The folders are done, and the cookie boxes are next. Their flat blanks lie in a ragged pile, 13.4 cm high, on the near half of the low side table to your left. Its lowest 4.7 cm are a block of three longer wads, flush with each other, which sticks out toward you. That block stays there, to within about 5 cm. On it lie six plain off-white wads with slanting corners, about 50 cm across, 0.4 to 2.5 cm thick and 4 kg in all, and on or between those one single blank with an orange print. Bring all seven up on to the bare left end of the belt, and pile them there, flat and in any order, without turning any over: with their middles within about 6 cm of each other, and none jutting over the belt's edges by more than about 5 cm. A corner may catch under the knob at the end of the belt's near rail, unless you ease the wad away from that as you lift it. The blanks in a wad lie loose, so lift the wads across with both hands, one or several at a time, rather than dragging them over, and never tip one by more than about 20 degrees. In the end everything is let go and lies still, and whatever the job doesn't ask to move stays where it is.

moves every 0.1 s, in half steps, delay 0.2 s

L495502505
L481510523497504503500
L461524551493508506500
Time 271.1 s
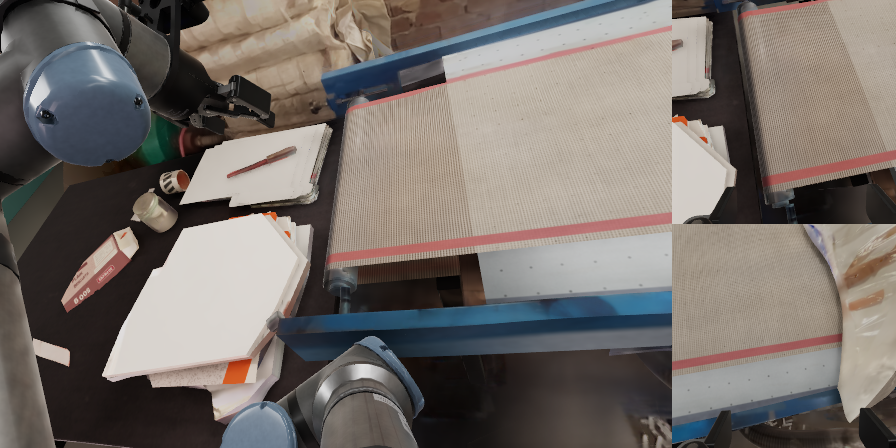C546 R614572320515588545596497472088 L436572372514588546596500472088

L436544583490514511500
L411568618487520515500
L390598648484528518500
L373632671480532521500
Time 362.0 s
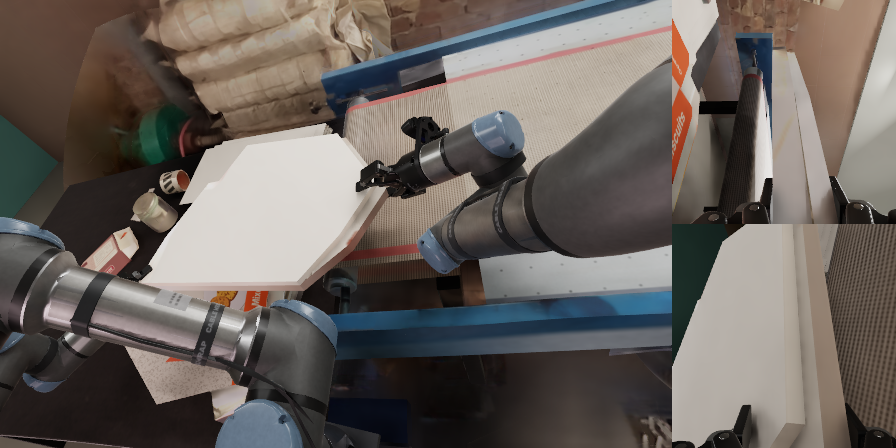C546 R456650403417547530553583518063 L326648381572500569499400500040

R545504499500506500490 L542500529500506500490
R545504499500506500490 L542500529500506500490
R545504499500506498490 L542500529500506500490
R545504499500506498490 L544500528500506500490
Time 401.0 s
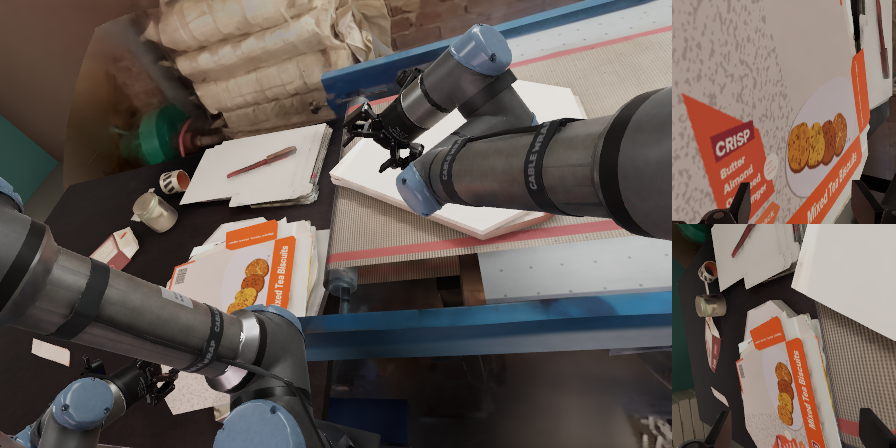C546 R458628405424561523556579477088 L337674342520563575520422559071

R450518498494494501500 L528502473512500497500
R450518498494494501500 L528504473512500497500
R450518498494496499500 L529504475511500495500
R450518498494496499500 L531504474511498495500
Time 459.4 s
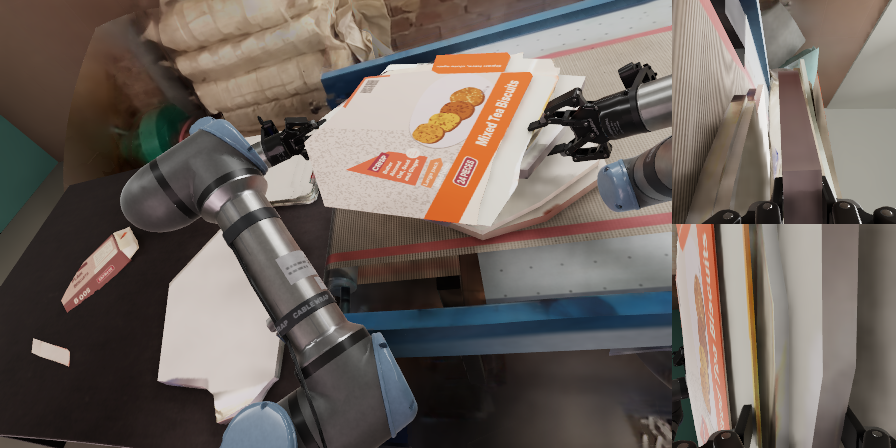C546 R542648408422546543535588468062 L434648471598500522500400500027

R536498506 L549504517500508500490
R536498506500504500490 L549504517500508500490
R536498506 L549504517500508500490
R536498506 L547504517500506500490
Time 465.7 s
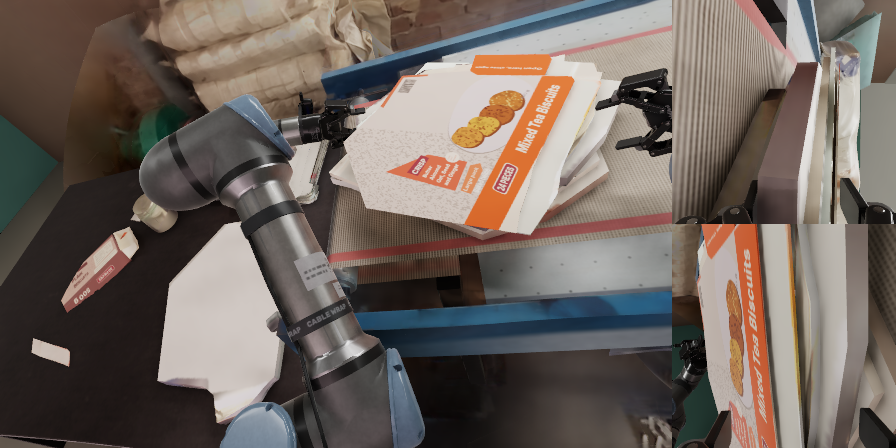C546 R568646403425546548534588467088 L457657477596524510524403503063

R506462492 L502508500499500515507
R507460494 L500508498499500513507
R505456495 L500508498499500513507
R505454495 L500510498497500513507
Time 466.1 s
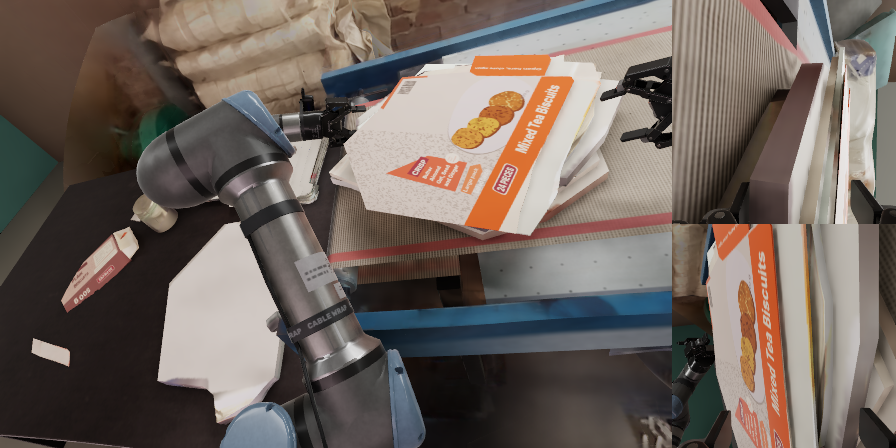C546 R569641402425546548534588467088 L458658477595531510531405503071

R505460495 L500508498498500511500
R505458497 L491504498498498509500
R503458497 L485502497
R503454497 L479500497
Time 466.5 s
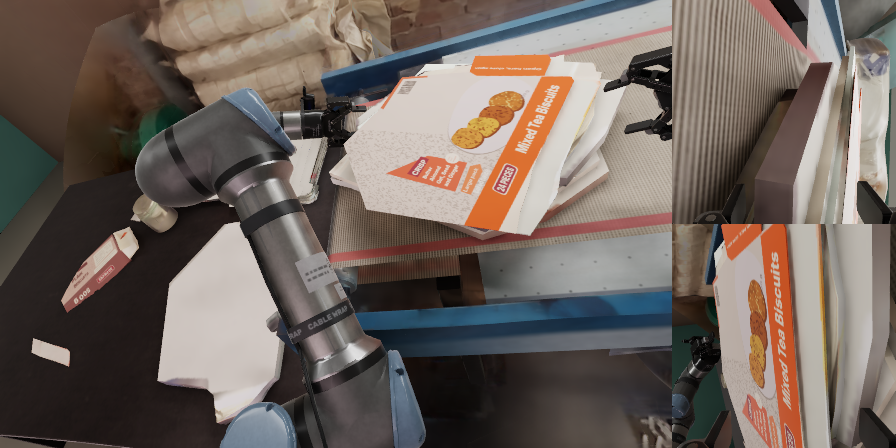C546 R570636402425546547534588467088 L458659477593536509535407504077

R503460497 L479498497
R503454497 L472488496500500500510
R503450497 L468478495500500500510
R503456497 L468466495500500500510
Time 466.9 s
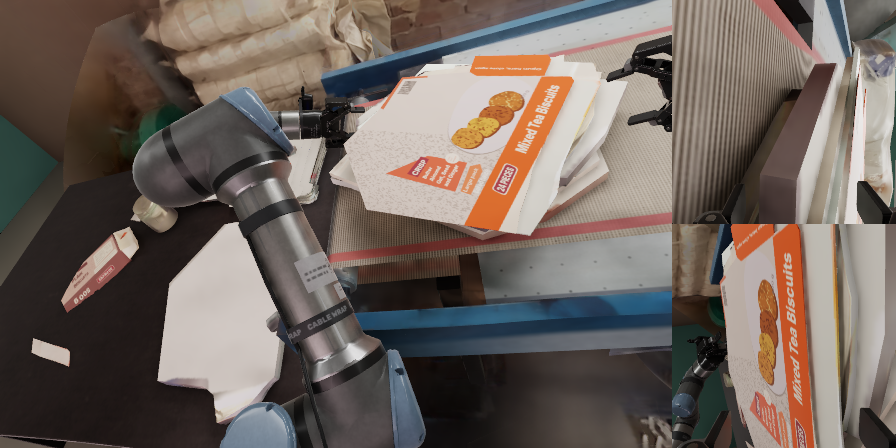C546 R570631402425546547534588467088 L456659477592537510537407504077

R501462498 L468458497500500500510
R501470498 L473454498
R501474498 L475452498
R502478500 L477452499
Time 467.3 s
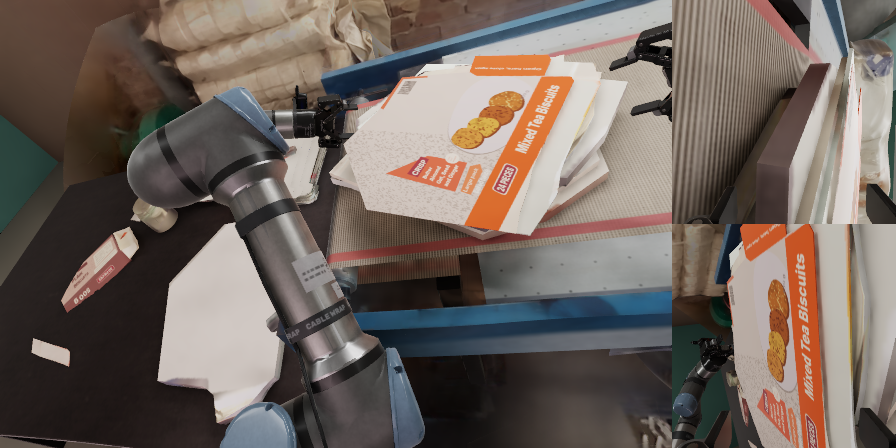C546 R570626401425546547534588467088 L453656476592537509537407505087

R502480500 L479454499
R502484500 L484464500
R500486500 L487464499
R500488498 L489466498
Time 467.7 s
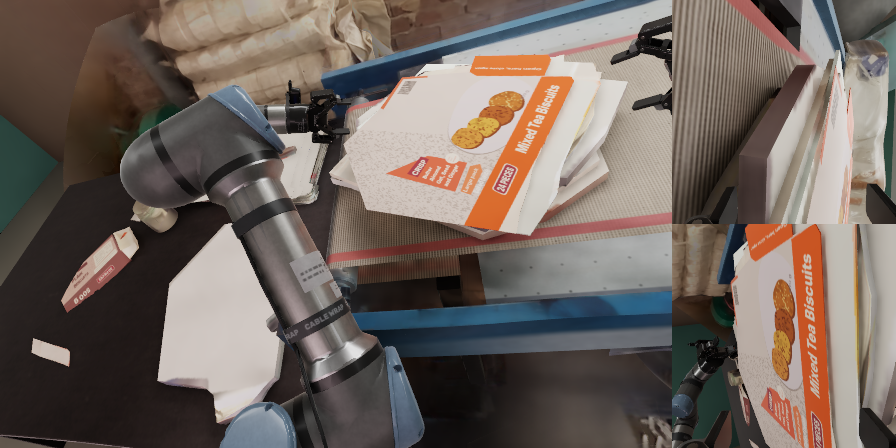C546 R570623401425546547534588467088 L450651476592537509537407505087

R500490498 L492466500
R500492498 L492466500
R500492498 L494468499
R500492498 L494470499
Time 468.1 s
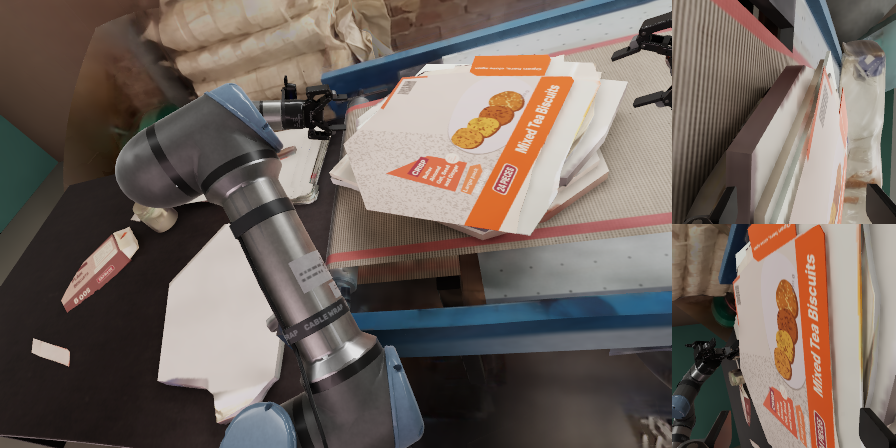C546 R570622401425546548534588467088 L449647476592537509537407505087

R500494500 L494472499
R500494500 L494474499
R500494500 L494476499
R500494500 L494478499
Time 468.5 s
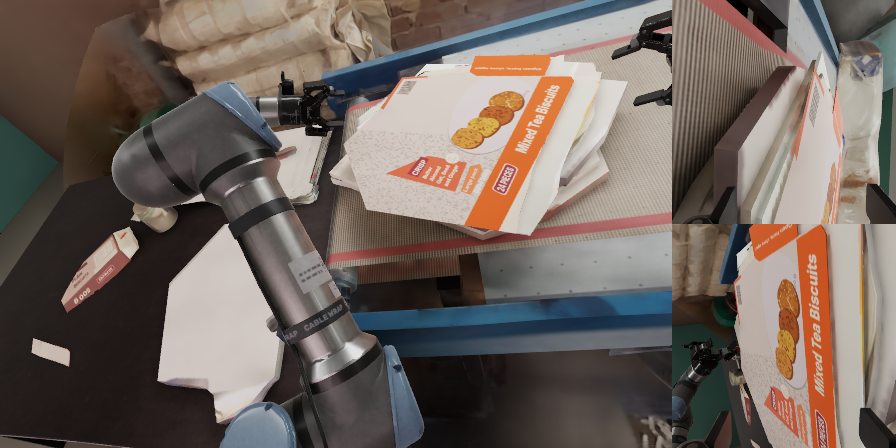C546 R570621401425546548534588467088 L449644476592537509537407505087

R500494498 L496480499
R500496498 L496482501
R500496498 L496484501
L496486501
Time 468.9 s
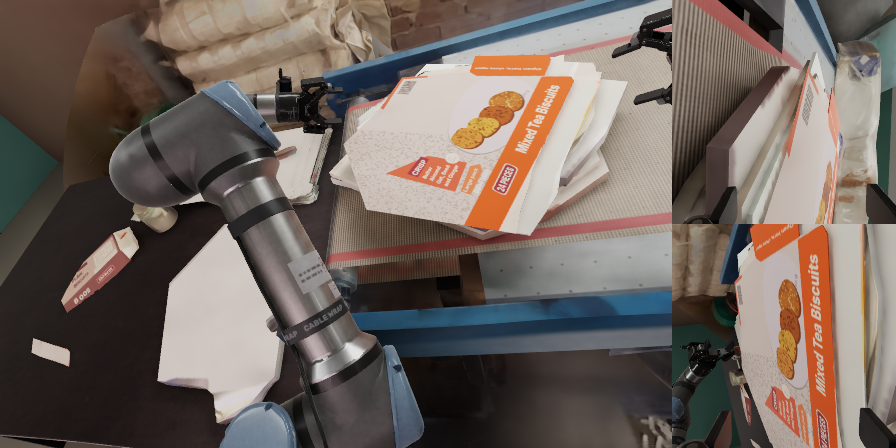C546 R570621401425546548534588467088 L448641476592537509537407505087

L496486499
R500498500 L496488499
L496488499
L496488499
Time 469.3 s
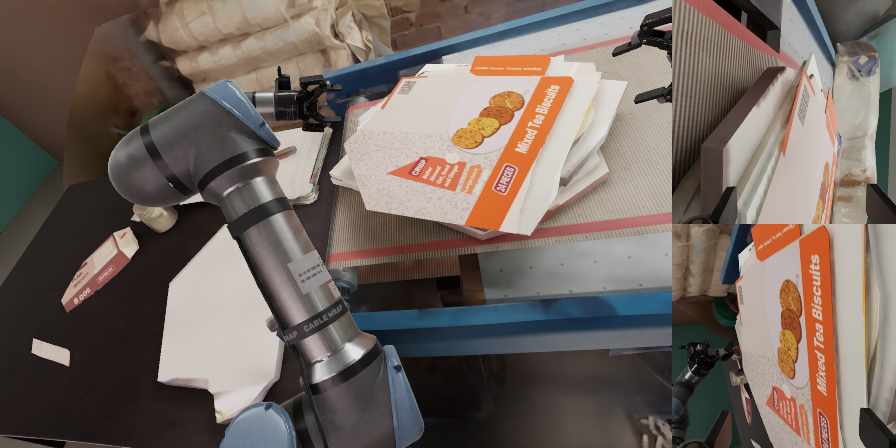C546 R570620401425546548534588467088 L448640476592537509537407505087

L496488501
R500498500 L496488501
L496490501
L496490501
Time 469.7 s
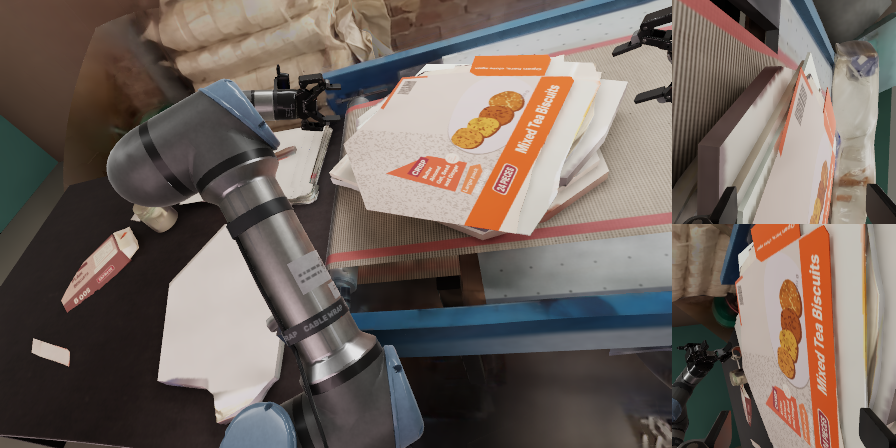C546 R570620401425546548534588467088 L448639476592537509537407505087

L496490499
L496488499
L496490499
L496492501
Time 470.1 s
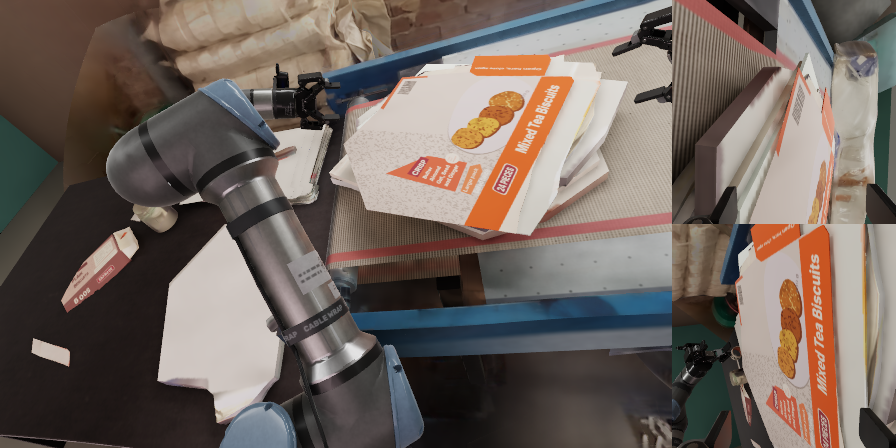C546 R570620401425547548534588467088 L448638476592537509537407505087

L496494501
L498494500
L498496500
L498496499
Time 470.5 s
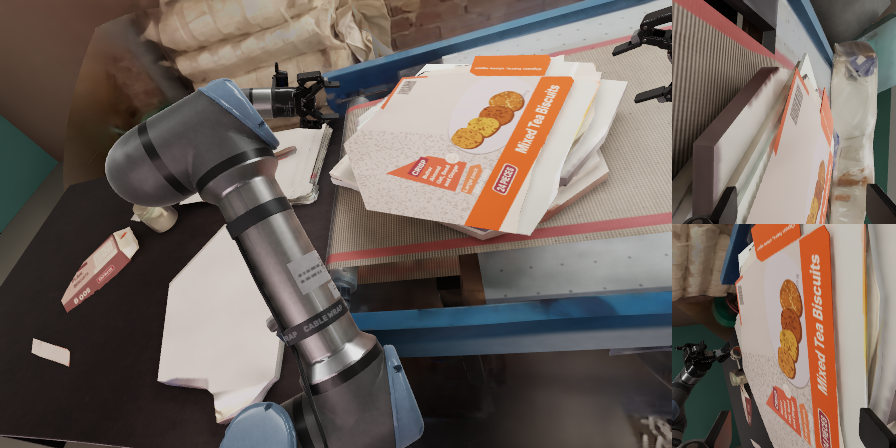C546 R570620401425546548534588467088 L448637476592537509537407505087

L498496499
hold
hold
hold
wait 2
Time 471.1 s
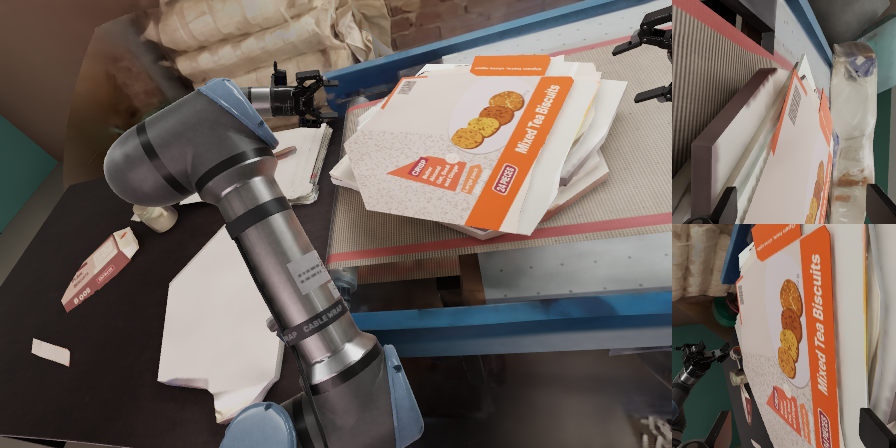C546 R570620401425546548534588467088 L447636476592537510537407504087

hold
hold
hold
hold
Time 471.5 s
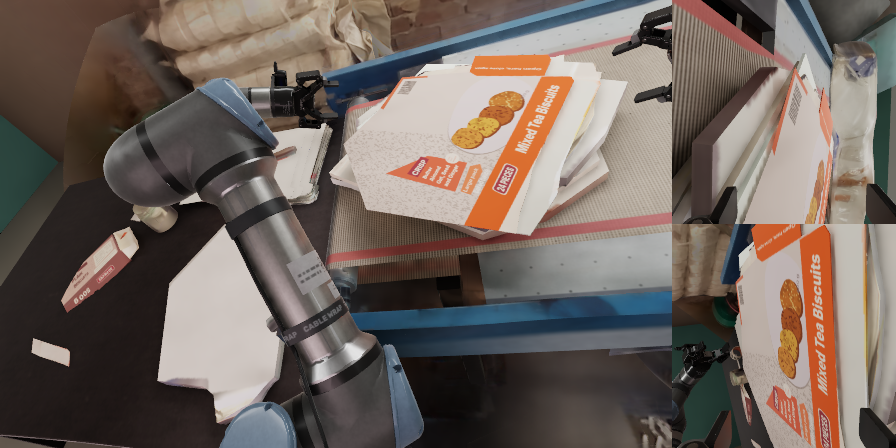C546 R570620401425546548534588467088 L448637476592537510537407505087

hold
hold
hold
hold
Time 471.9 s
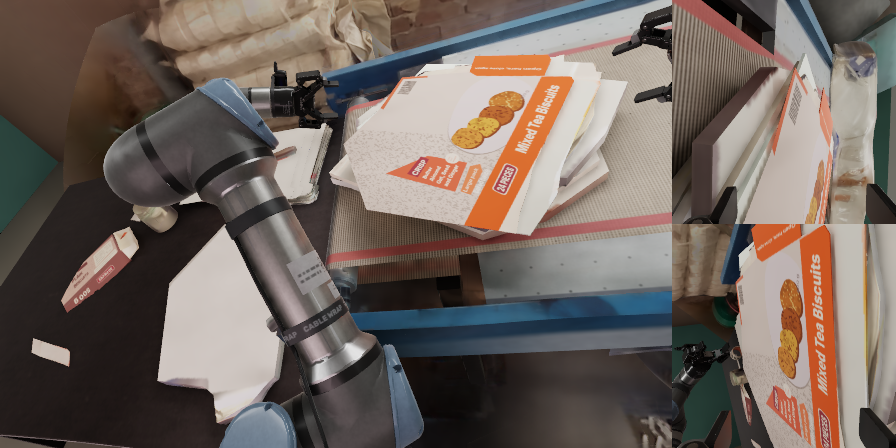C546 R570620401425546548534588467088 L448637476592537510537407505087

hold
hold
hold
hold
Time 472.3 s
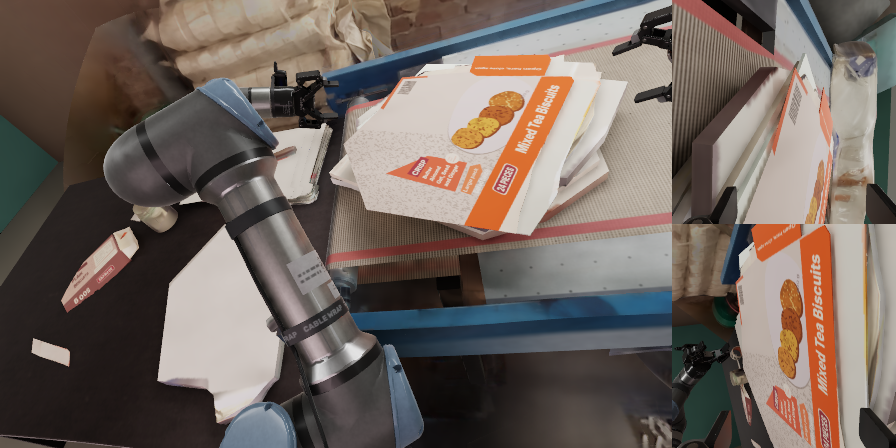C546 R570620401425546548534588467088 L448637476592537510537407505087

done
